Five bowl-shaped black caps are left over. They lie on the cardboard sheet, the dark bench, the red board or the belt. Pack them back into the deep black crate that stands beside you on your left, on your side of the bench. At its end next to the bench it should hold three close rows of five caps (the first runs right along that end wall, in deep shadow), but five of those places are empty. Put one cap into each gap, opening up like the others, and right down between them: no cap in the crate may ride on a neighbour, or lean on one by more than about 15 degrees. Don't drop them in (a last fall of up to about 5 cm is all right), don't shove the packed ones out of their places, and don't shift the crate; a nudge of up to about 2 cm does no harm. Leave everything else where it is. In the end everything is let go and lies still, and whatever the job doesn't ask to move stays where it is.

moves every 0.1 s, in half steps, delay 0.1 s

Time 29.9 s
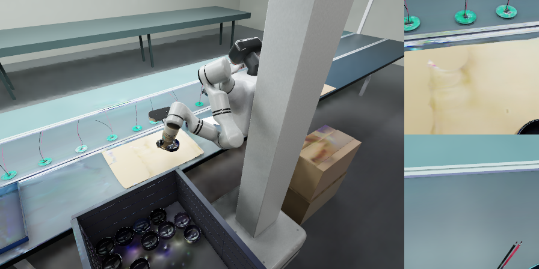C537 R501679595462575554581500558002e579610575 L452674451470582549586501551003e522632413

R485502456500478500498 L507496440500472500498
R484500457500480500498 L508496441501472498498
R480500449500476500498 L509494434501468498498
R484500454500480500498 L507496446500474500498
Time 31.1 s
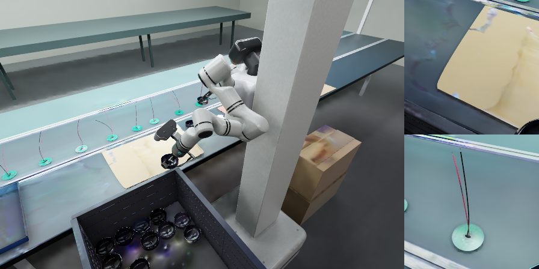C537 R491680565441575530545499589002e578610575 L456672416449582524543500590003e541624417

R482502453500480500498 L509504447498476499498
R482500453500480500498 L509510450498474499498
R478500439500472500498 L509514437500466500498
R485500453497480500498e497506495 L509512450498476499498e516486503
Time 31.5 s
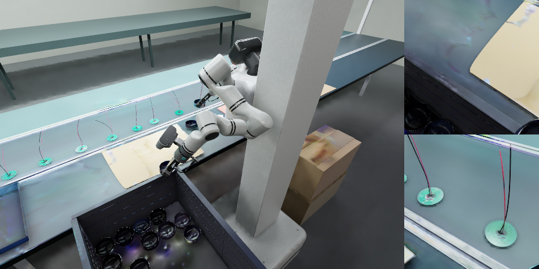C537 R487680554437575519528499596002e576610574 L457674404445583512523501597003e545622418

R485500456498480499498e495508493 L506514453500476497498e514484499
R481502442500474500498 L508520438500468497498
R483498452499482502498 L507516451498476499498
R485500453500480500498 L505522460500476500498
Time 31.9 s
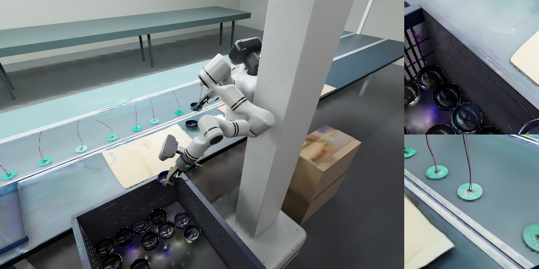C537 R483680544435575509514500599002e574610573 L459677394445584502505501600003e547621419

R480500441500472500498 L504532446500468500498e506496502
R485498453497480500498 L505526460500478497498e510486495
R485498456500482500498 L506524456500478497498
R480498443501474498498 L502534442498468499498
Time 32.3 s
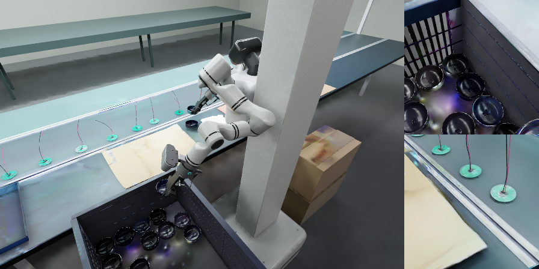C537 R480680535434575499498499600002e571608572 L459682385446584492486500599003e547621419

R485498450500478500498 L503528463498478499498
R485498453499480502498e484496491 L500530469501478498498e498494490
R481500442500474500498 L500540450501468498498e492494485
R485496450498482499498 L504526456497480497498
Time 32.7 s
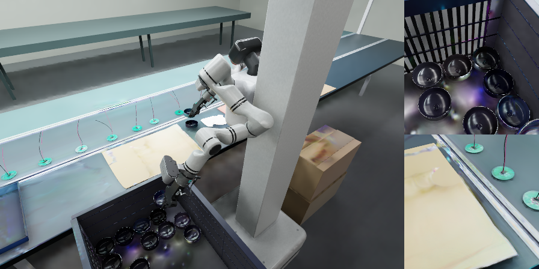C537 R476680524436575487480499598002e566605570 L460689375450585481465500594003e545622419

R485496453500480500498 L500528463498480499498
R481500439500472500498 L499540452501468498498
R486498451498480499498 L500530463500478497498e486498486
R486498451498480499498e476494482 L497530466498480499498e486494480
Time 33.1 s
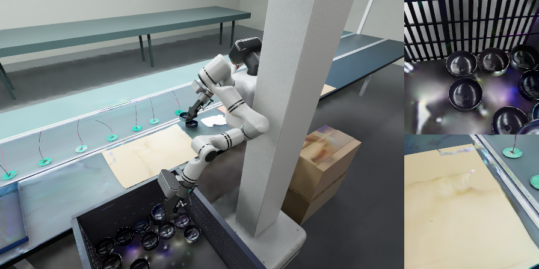C537 R473679513439576478466500594002e560602567 L460695368455585474449500586003e541624417

R480500441500474500498e470492474 L503538447498470499498
R484496447497484500498 L501530462498480499498
R487498447498482499498 L494530466500480500498
R484504439500472500498 L497540451501468498498
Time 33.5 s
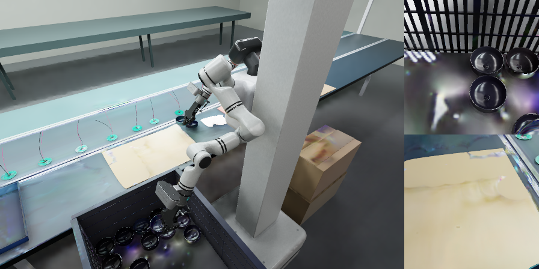C537 R470679504443576469451499587002e554600562 L460702359461586466434500575003e537625414

R486500449497480500498 L497530466500480497498e469504481
R489504448497484497498 L493530468498482499498e469502481
R482506440501476498498 L500542450498472499498
R488502443498482499498 L496536465500480497498
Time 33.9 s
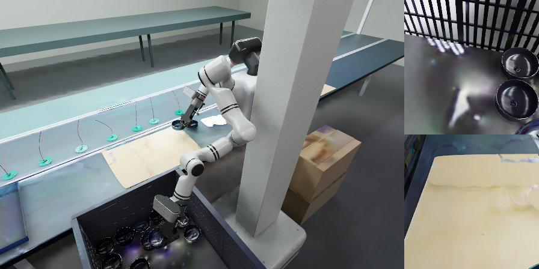C537 R466680493449576460436498577002e549600556 L462710350471586459420501560003e530627412

R495516456497488497498 L489542485500492500498
R493526465498486499498 L495552490
R494526466497490497498 L498552499500498500498
R499522470498492496498 L497542500
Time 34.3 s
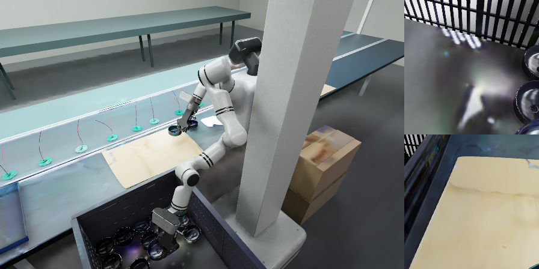C537 R464684486453576455430499571002e546604549 L461720347472586458417501556003e523630412

R500514482 L497526500
R502516488 L497520500
R501520496e497502492 L497522500
R500520497e497500492 L499522504
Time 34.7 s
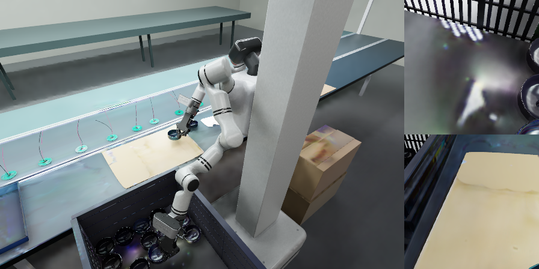C537 R465688484455577454428500569002e545607545 L461725347473586458417501556003e520631412

R498514499 L497516503e491496492
R500512497 L497514500e492494491
R501514498 L500510494
R501514498 L500510497
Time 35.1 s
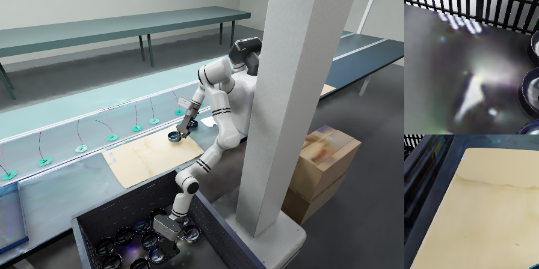C537 R464690484455577454428500569002e545608544 L461728347473586458417501556003e519631412

R500512497 L497512503
R500510497 L500512500
R500504497 L499506502
Re496492502
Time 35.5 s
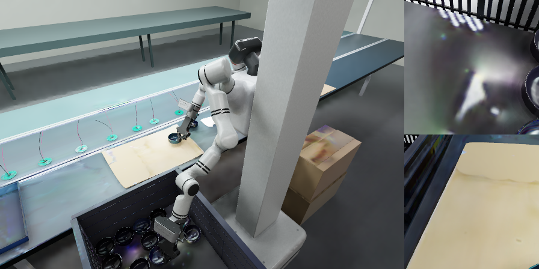C537 R464692484455577454428500569002e545609543 L460730347472586458417501556003e518632412

Re496490502
hold
hold
hold
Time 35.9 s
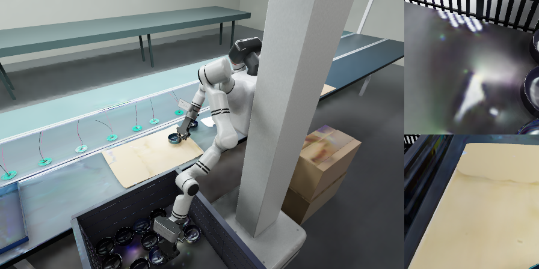C537 R464692483455577454428500569002e545608542 L460730347472586458417501556003e517632412

hold
R502500501500500500514 L500502500500498500514
R500500500500500500511 L500502500500498500511
R500500500500500500508 L500500500501500498508
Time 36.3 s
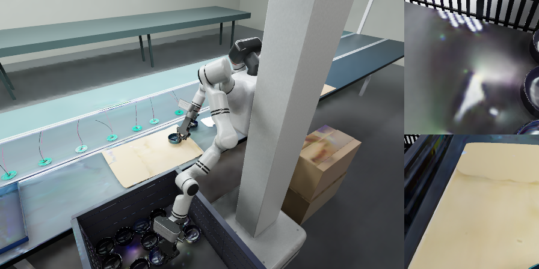C537 R464692484455577454428500570012e545608543 L460730347472586458417501556012e517632412

hold
L500498497
hold
R500468500 L501468498
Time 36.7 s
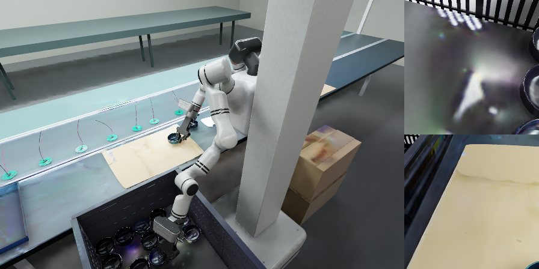C537 R464692484455577454428500570012e545607544 L460730348473587458417501556013e519631412

R500436500 L501436498
R518448526500500503500 L505436515499514502500
R542478546502502504500 L509456539500528500500
R536494544 L512478539501520498500
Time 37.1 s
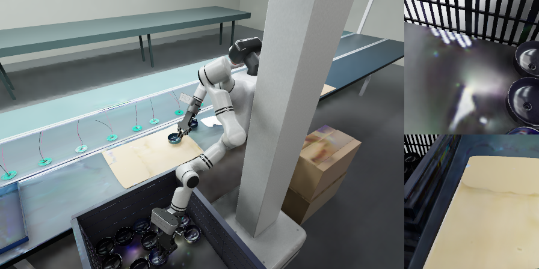C537 R470684486455576453428501570012e546600551 L459718352468586461424501565013e526628411

R532488540500504503500 L507474538501522498500
R545488543 L504466548501532498500
R536490538500502503500 L507472535501522498500
R533488541500504503500e539498547 L507472535501520498500e532462488
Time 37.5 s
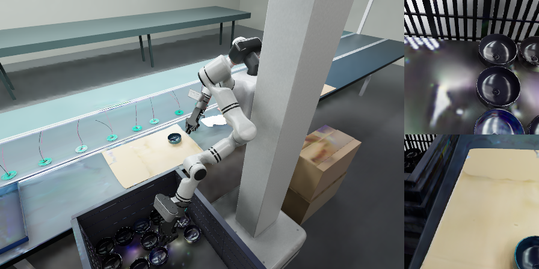C537 R478682493453576454430500571012e552595561 L459712359462586467436501577013e534623411

R547488543499504502500e554508554 L503466549500530500500e537452484
R537494540 L501468530499524502500
R537492540500504503500 L504470529500522500500
R549490542500506503500 L499464547500530500500
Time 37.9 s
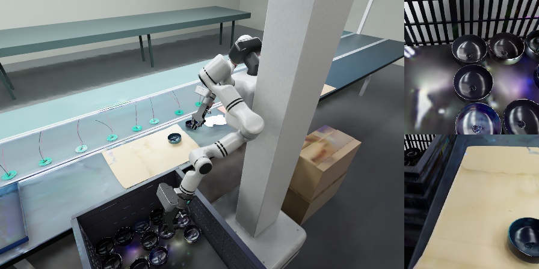C537 R487680499452575454431501573012e561595570 L460706368456586475452501588013e540616409

R537494540e558522536 L501470535500524500500
R537494540e565530535 L504470532501522498500
R552492541497506500500 L499464547501530498500
R539494538498506499500 L502472538500524500500
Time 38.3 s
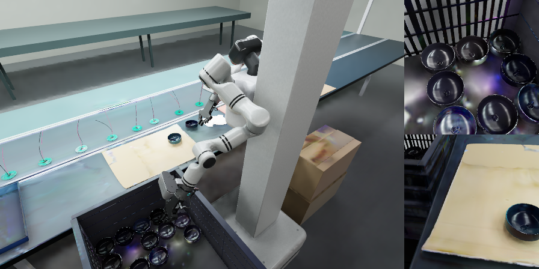C537 R497678507450574455433500574012e572597577 L459699377452587485471501596013e544610408

R536492538500506500500 L504472538500524500500
R549490542e574506524 L502466547501530498500
R541496538500504500500e567512517 L501472535501522498500
R541496538497508500500 L503474539501524498500
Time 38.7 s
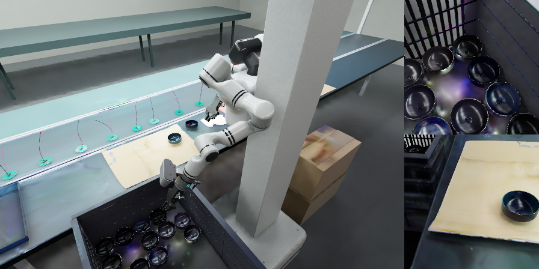C537 R505677514449574456435500576012e585596581 L459693384450586493488501599013e546604407

R550490540 L503468552501532498500
R541496538500506500500 L502474538501522498500
R540494537500508500500e563492506 L501472535500522500500
R551490538 L501466548500532500500
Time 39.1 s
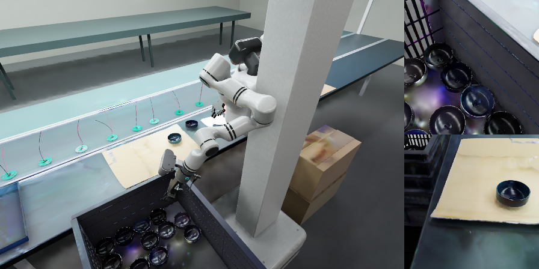C537 R515675521447573457436499577012e599593583 L459687395450587505511501599013e547599406

R543494536498506499500 L500474540500524500500
R541494538498508499500e564488496 L502476538500524500500
R553492540500506500500e579488491 L501470548501530498500
R545496533497508497500 L499474538501522498500
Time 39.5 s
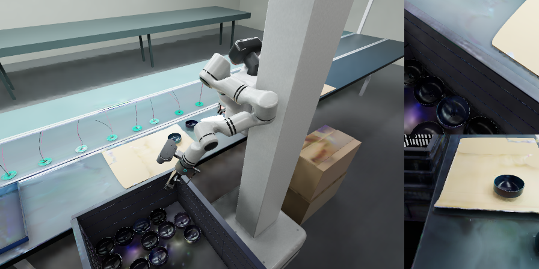C537 R523673527446573458437499578012e610591583 L459682402452587513528501596013e547596405

R544494535498508499500 L499478541500526500500
R551490538500508500500 L501476551500532500500
R544496532500508497500 L499480541501524498500
R547496532498508496500 L499484541500524500500
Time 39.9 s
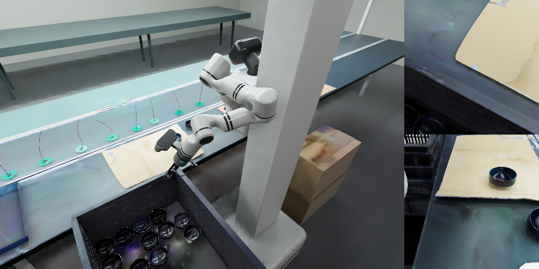C537 R532672533444573460441499581012e623587580 L459678410455587521544501590013e545593403

R555490534498506499500 L497482556500532500500
R549496529497508497500 L498486548501526498500
R550498527498510496500 L495492546500526500500
R558494534501510498500 L496494557500532500500
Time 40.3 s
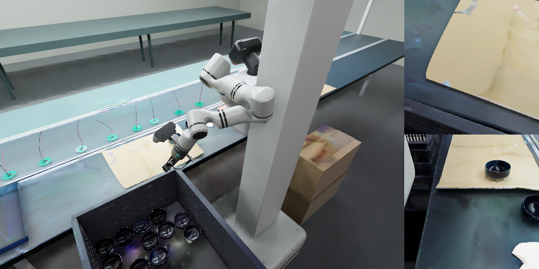C537 R542670539443573461443499582012e635585574 L459675419460587529560501580013e542592401

R549496526500508497500e551490462 L497494547503526500500
R551498523498510496500 L497498547502526501500
R562496526500510497500 L496502557500532500500
R553500521500510494500 L497502550501528498500
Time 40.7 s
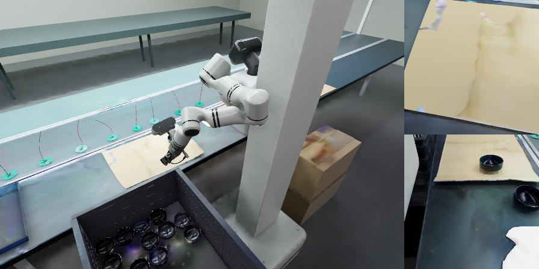C537 R552669544441573465447498585012e645581566 L458675430466587537575501566013e536593398

R553502521500510494500 L495504549500528500500
R561498523503510497500 L498506558500532500500
R554502520500510494500 L500504550500526500500
R554506517500510494500 L497506550500526500500
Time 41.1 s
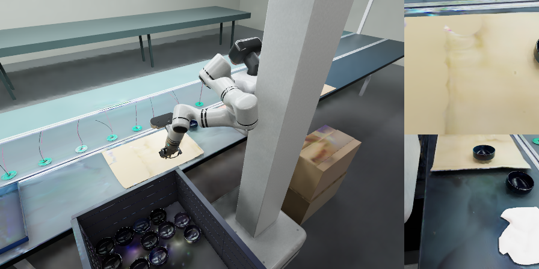C537 R563669548442575469453500588012e651577557 L457675440473586543586502551013e528595394

R561508523501512496500e530490452 L496510560501532498500
R555510515500512494500e524494460 L497506550501528498500
R552516510500510494500 L497508547500528500500
R559522514501512496500 L496512557498532499500
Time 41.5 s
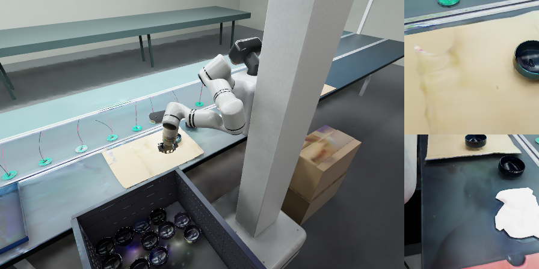C537 R573670552442577474458499591012e656574550 L456677450482586547594501533013e517598392

R549520513501510496500 L498506548500526500500
R546522505500510494500 L496506544500526500500e448524503
R544526506501510496500 L499510547500528500500
R544528506500512494500 L494508550502526501500
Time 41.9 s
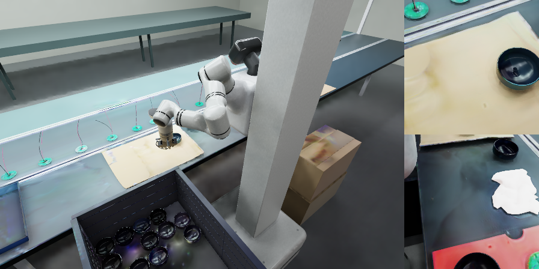C537 R584675554443579479464499593012e658574545 L455679460492586550599501515013e507601392

R523516504500508497500 L498506527500516500500
R520514501501504498500 L499504520500514500500
R523516501501504498500 L502506523498514499500
R523516501500506497500 L501504524498514499500
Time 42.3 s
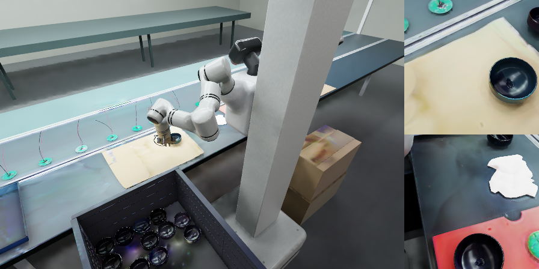C537 R589679555443580482468499595012e659575542 L454680465497586550600501504013e499604393

R517512499 L500504518500512500500
R514510499500504497500 L500504516500508500500
R511508499 L501502511500506500500
R511508499 L501502511500508500500
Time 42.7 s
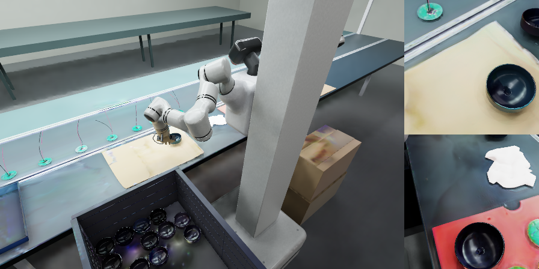C537 R591681555444581483471500596012e660575540 L454680469500586551600501499013e494605394

R513508500501502498500 L502504510498508499500
R511508499 L501502511498508499500
R508508499501502498500 L501502508
R506504500 L502502504
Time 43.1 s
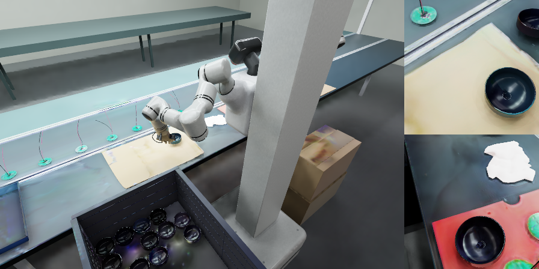C537 R593682555444582484472499596012e660576539 L454681471502586550600501494013e491606395

R503502497
hold
hold
R474502491497500503513 L498502530500502500513
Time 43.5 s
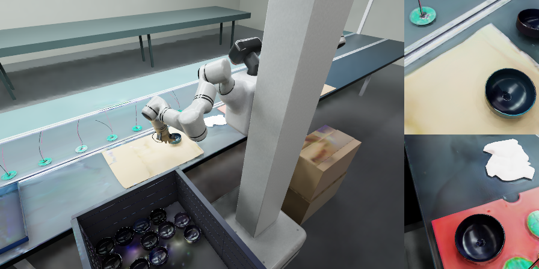C537 R593683554444582484472500596014e660577540 L454681471502587550600500494015e488607396

R446502483496500507513 L492502559500502500513
R454498490499500507509 L491498553502504501508
R457502489499500507500 L491502550
R443506483498500509500 L491508563
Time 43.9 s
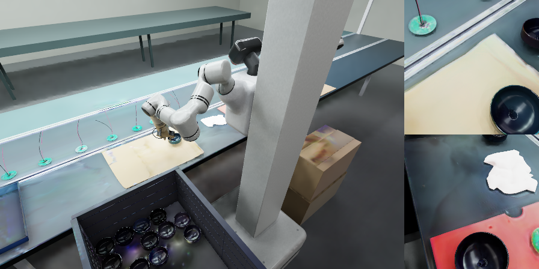C537 R585683552441579483473500596025e660579541 L452682480503587549600500494025e483609400

R452502488499498507500 L493504552
R460508492499498507500 L494510544
R461514490499500507500e499540504 L493520542
R459514489499500507500 L494518544
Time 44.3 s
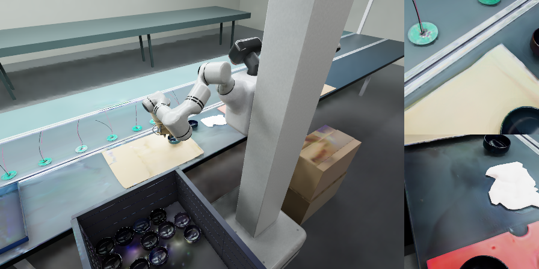C537 R575685549437575482473500596025e659585544 L450685491503587549600500493025e476613405

R472508492 L497512529
R488514498 L500516513
R497520500 L500522506
R499520502 L503520503
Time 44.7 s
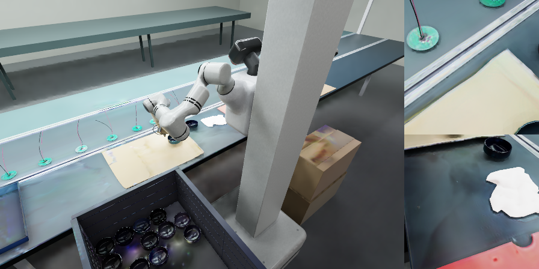C537 R572688548436575482472500596025e659590544 L450689493503587549600501493025e475616408

R497516500 L500514503
R500514500 L500514503e510516503
R500512500 L502512501e510514503
R500512500 L502510504
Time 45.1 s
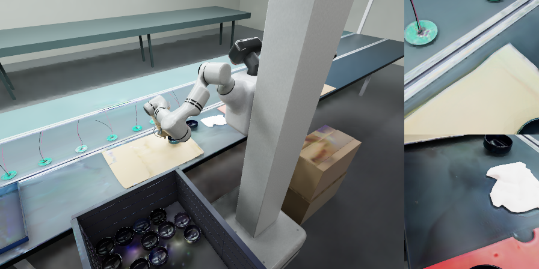C537 R572691548436574482472500596025e659593544 L450691493503587550600501493025e476618409

R498512499 L499510502
R500512500 L502510501
R499506502 L502506501
hold
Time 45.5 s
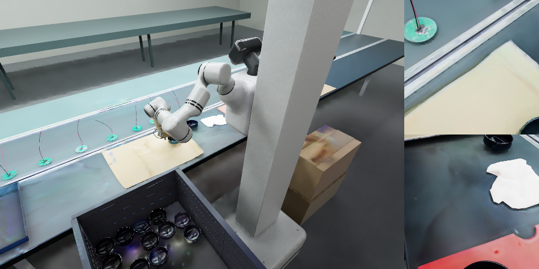C537 R572693548436574482472499596025e658595544 L450693493503587550600501493025e477620409

hold
hold
hold
R500500500500500500475 L502500501502500501475
R500500500500500500475 L500500500502500501475
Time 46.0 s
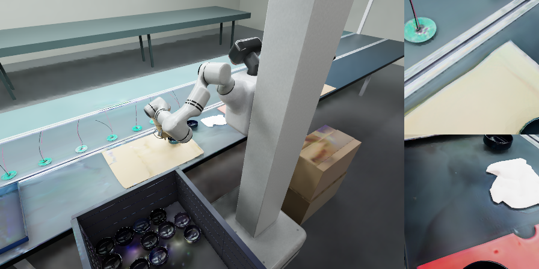C537 R572693548436574482472499596014e658595544 L450693494503586550600501493014e477620409

R500500500500500500486 L502500501500500500486
hold
hold
hold
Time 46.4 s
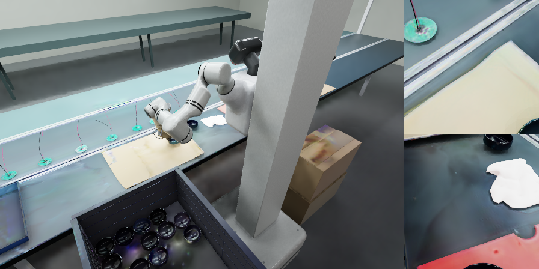C537 R572693548436574482472499596003e658593544 L450693494502586550600501493004e477619409

R500472500 L500472500
R500444500 L500444500
R504434501 L496430499
R507436501 L498434496
R507464501 L498462496
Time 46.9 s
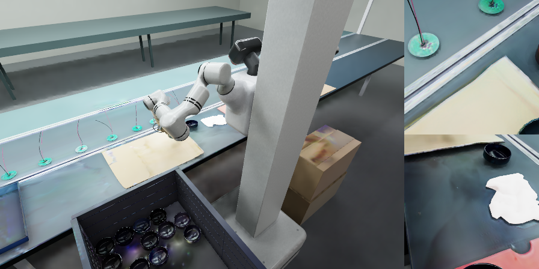C537 R572679548435574482472499596003e659585544 L450680494503586550600501493004e474615407

R506492502 L498490496
hold
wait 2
R477502499499498502497 L496496468501486498496
R453502497 L494494439501474498496
